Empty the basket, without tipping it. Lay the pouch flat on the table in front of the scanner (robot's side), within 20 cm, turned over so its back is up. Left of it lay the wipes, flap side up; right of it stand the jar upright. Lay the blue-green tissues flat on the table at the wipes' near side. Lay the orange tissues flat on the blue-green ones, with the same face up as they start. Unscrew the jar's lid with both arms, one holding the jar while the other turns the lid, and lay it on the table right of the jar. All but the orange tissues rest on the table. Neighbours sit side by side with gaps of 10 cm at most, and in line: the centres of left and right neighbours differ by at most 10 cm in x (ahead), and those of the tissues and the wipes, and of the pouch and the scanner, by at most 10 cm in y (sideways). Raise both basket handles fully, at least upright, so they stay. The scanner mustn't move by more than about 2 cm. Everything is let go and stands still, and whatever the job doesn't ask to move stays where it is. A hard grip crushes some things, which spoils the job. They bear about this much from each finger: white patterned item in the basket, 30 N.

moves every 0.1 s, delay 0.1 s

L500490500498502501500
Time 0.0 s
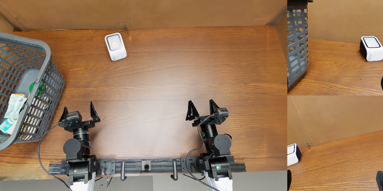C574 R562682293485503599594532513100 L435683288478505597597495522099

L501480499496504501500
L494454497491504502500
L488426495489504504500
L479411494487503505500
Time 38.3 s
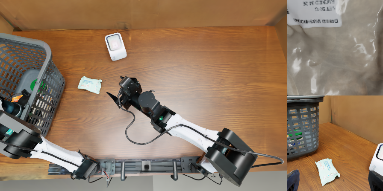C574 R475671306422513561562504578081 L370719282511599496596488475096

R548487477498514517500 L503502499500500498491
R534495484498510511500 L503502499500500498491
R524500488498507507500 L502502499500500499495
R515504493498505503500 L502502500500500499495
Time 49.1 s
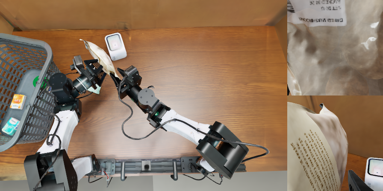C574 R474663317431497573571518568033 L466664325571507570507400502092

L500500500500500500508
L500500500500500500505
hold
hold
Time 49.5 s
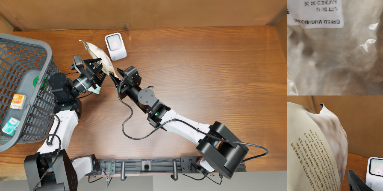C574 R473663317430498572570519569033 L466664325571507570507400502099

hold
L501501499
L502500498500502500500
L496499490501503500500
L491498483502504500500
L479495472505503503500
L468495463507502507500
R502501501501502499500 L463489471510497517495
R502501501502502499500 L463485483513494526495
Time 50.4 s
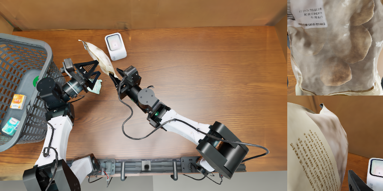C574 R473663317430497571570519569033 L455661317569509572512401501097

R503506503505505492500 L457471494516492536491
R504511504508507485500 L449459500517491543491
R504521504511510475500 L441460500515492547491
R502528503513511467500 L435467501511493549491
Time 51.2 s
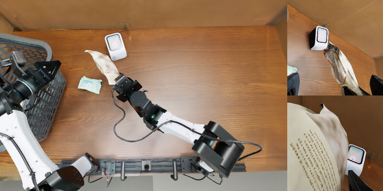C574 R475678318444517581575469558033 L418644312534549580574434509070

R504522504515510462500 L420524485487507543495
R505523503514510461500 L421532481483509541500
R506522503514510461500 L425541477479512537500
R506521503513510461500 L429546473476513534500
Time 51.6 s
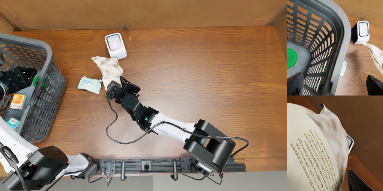C574 R475687318457525587563439549033 L397649307517569570592464513066

R506521504513510461500 L436550470474515530500
R506522505512510460500 L441553467472517527500
R503524507511508460500 L449554466470518523500
R501525508510507460500 L454555464469519521500
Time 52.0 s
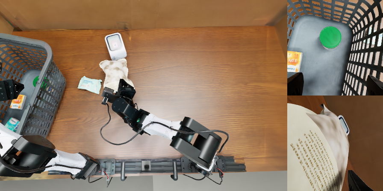C574 R476696320475529592536414537033 L379663299502587549600496504066

R498527511509505463500 L459554464468519519500
R495529512507504466500 L462554462467519517500
R495531509504503476500 L465557462465519514500
R496531505503502485500 L468561461463519512500
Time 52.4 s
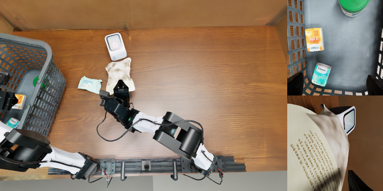C574 R474709324490529595500404530033 L366677289486597519596518480066

R497529502502501494500 L470561462464519510500
R498529500502501498500 L472559463464519509500
R498521499 L477553468468516506500
R499519497 L481548472471514504500
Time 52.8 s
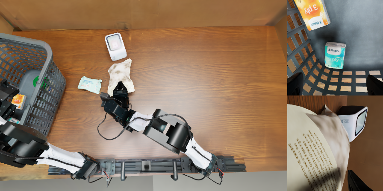C574 R474717325491528596497404528031 L357690281475597496589521460066

R499510497501500499507 L489539480480509502500
R498503498 L495533486486506500500
R498501498501501499532 L500525490491503498500
R499503497500501499533 L503522493493501497500
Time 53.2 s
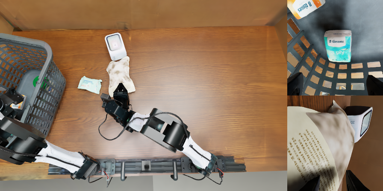C574 R474720325491528596497404527045 L352697277468593482583519448066

R499503497500501499515 L504521494494500496500
R500504497 L504521494495500496500
R500504497 L504521495495500496500
R500503498 L505520495496500496500
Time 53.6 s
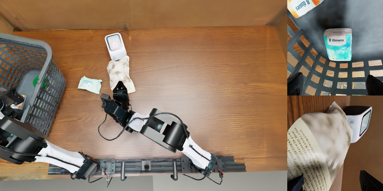C574 R474720325492527596496404527060 L352698276468593481583518447066

R500502499 L504516495497500496500
L502509497
L500503499
hold
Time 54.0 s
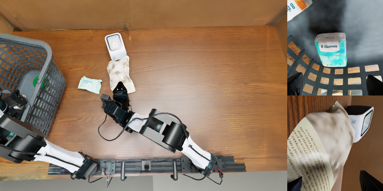C574 R474720324492527596496404527060 L353702275471593478583514446066

hold
R502495492501501501500 L496507495498499501500
R504491483501502502500 L493512490496499502500
R504486467500501503500 L488523485494499504500
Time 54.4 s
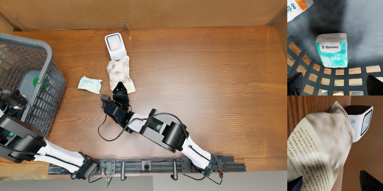C574 R473720324492527596497404527060 L352703276470593478583514446066

R506480454500500503500 L484529481493498505500
R504478456495494508537 L483531479493498503500
R502476464491490513537 L485529481495498501500
R507480476483484519517 L487525485497499501500
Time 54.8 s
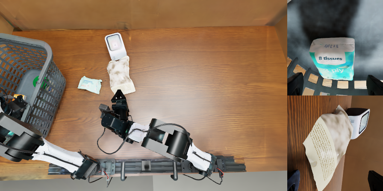C574 R474717310489529595497404529088 L347713272466590474583516446066

R509486479477478524500 L488523487
R510483481475476528500 L491517489
R512482485473477529500 L494512491499499500500
R512485481473476529500 L496505494
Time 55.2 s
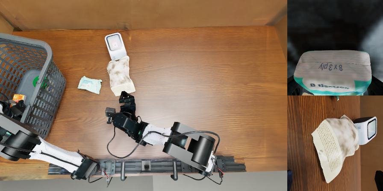C574 R479713304467544583509413549097 L344720269465589472583516446066

R512487476473475529500 L498504495
R514488472472475529500 L500504495500498499495
R515487469472474529500 L500504495500498499495
R516485466472474530500 L500504495500499499494
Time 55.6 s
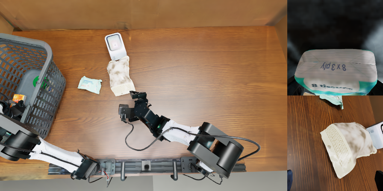C574 R486711302441552562519434573097 L343720269464589472583517446062

R518484462473473530500 L499504496501499499494
R520482459473473529500 L500504496501499499494
R523480457473473529500 L501504497501499499494
R526477456474474529500 L501503498501499498494
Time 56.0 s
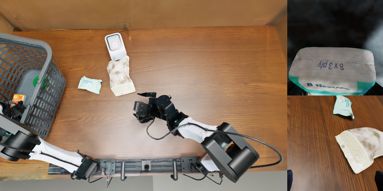C574 R495709296419546537520462590097 L343721268464589471583517446054

R529476456474474529500 L501503498500499499494
R529477459477477526500 L501503499501500499494
R528480463479479523500 L502503501501500499494
R522489470484485516500 L502502501500500499495
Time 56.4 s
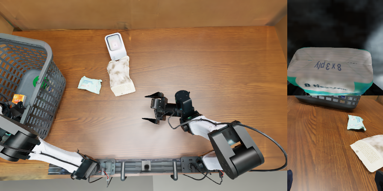C574 R505703290404526512510491599097 L342721267464589471583517447049

R517495478489490511500 L502503501501500499495
R510497483494493507500 L502502501501500499507
R507499486496495504500 L502502501
R505500487497496503500 L502503501
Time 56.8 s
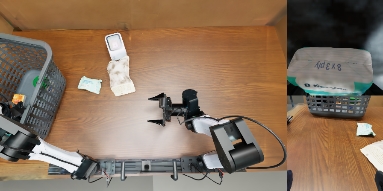C574 R508702288402520505505499600097 L342721267464589471583517447049

R505500489498497502500 L502503501
R505500490498497502500 L502502501
R506500490498498502500 L502503501
R504500491 L502502501
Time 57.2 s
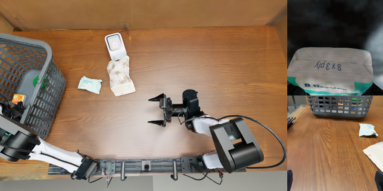C574 R508702286402519503503502600097 L342721267464589471583517447049

R502499495 L502502501
R501497498 L502502501
R501497500 L502502501
R500498500 L502502501
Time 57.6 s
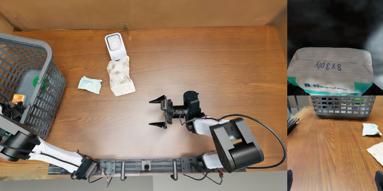C574 R509703284402518501502503600097 L342721267464589471583517447049

L502503501
L502502501
L502503501
L502502501
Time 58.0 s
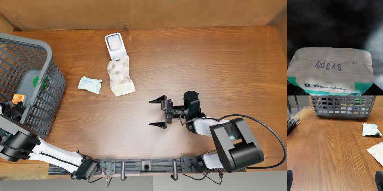C574 R509702284402518501502503600097 L342721267464589471583517447049

L502502501
L502502501
L502502501
L502503501
L501500501
L500498502
L498495502
L497491503
L500483507502499500500
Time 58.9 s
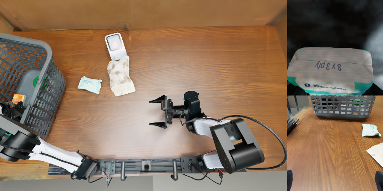C574 R509702284402517502502502600097 L342721267464589471583517447049

L504475511502498501500
L509460519504499503500
L513445525506498506500
L517425531511499509500
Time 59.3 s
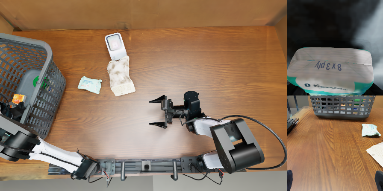C574 R509702285402518502502502600097 L347719266471590468585508448049

L518407534516499512500
L518394532520499515500
L521393529521499516500
L527397526521499515500
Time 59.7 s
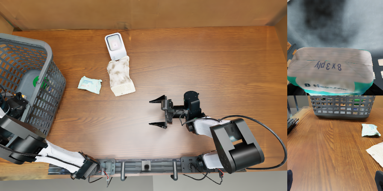C574 R509702285402518502502502600097 L356695274466591476584518448049

L530401524521499515500
L536404522522499515500
L541405520523500516500
L549410517524499515500
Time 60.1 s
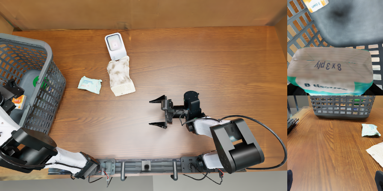C574 R509702285402518502502502600097 L365674279458590488581531451049

L555414515525499514500
L564425513527498512500
L570433511528497510500
L577449506529495505500
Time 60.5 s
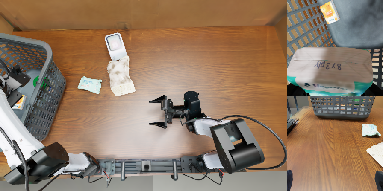C574 R509702285402518502502502600097 L387652286449586510575549456049

L579461503529493501500
L577485500524491495500
L574507500518490491500
L561531502508486488500
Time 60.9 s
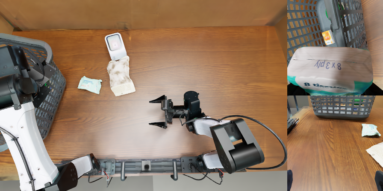C574 R509702285402518502502502600097 L411647290452583527576555465049

L551545503500483487500
L535555503492480488500
L526563505486479489500
L518569505481477489500
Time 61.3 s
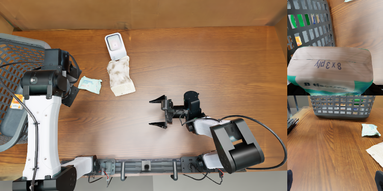C574 R509702285402518502502502600097 L427665293461591515586542471049

L515570504480477490500
L511568503480478491500
L508566503482479492500
L504558504485481494500
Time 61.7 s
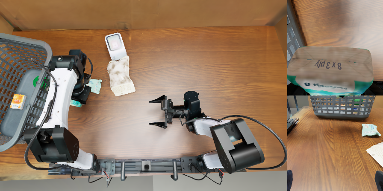C574 R509702285402518502502502600097 L431692294471593479595525480049

L503551504487483495500
L503541504492487497500
L502535505495490498500
L502529504498494499500
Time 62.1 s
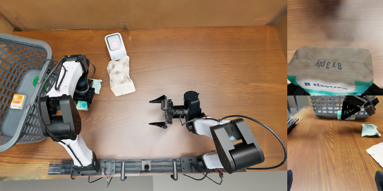C574 R509702285402518502502502600097 L431712295481589459598517491049

L501528502498496500500
L501526501
L501525501
L501518502
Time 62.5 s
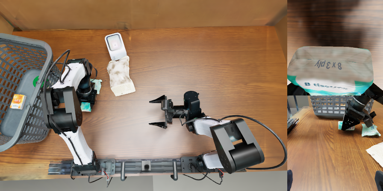C574 R509702285402518502502502600097 L431725295483588456599516494049

L500511502
L500504503502499501500
L500503501
L500502501501499501519
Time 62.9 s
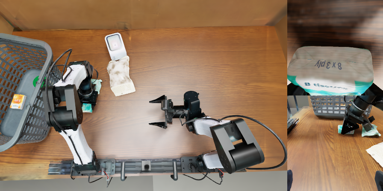C574 R509702285402518502502502600097 L431727295483588456599516494049

L500502501501499501519
L500501501501499501511
L502502501
L502502501
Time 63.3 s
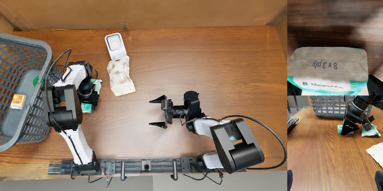C574 R509702285402518502502502600097 L430727295483588456598516495067

L503502501
L503502501
L503502501
L502502501
L502502501
L503502501
L503502501
L503502501
L503502501
L504494506
L506486511502499501500
L508467520505499501500
L509448526507500502500
L507430525516504503500
L505418518523507504500
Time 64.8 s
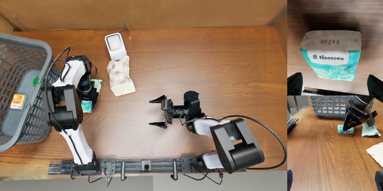C574 R509702285402518502502502600097 L431719297483587454599516495068

L501404510530509505500
L499397509535511506500
L495398505535513507500
L492402501533514508500
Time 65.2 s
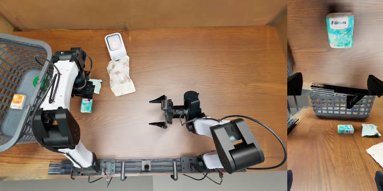C574 R509702285402518502502502600097 L432694299479596480598520494068

L485406498531513508500
L478407496530512507500
L464414495527510507500
L454420494524508507500
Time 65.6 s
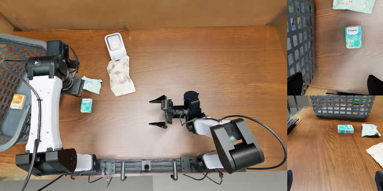C574 R509702285402518502502502600097 L427669300474596513596527492068

L444436493519507506500
L439449495515507505500
L435467497512507505500
L434483501509507504500
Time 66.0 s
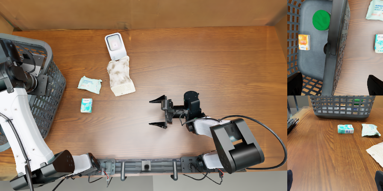C574 R509702285402518502502502600097 L400651297467590530594534501068

L438507501503507502500
L442520501502507501500
L451533500500508499500
L458546497498508497500
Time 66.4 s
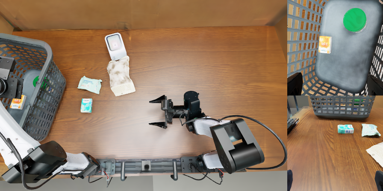C574 R509702285402518502502502600097 L376659296467589531594534502068

L465556498497508496500
L470559498497507495500
L474559498497507496500
L474559498498506497500
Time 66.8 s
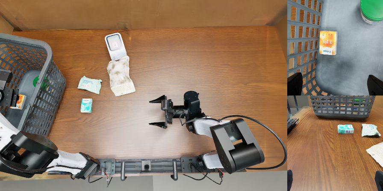C574 R509702285402518502502502600097 L364680295472592528596530498068

L478550498499505498500
L481542499499504498500
L487525501501503500500
L491513503502503501500
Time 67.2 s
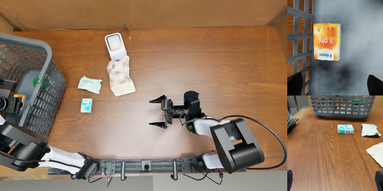C574 R509702285402518502502502600097 L355700293476594526596526496068

L497501504502502501500
L499495505502502501500
L500493505502502501500
L500493505502502501500
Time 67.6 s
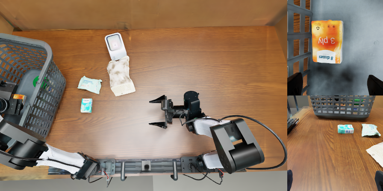C574 R509702285402518502502502600097 L353703293476594526597526495068

L500492505502502501500
L500492505502502501500
L500492505
L499492504
L499492504
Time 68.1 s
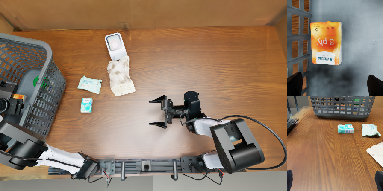C574 R509702285402518502502502600097 L354703293477594526597525494068

L499492503
L498493503
L499494502
L500496501
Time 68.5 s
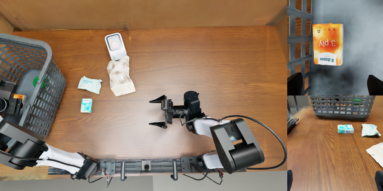C574 R509702285402518502502502600097 L353702294476593527596526494068

L500498500
L500498500
L500498500
L500498500
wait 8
L500504502
L500510503
L498524508
L499538512
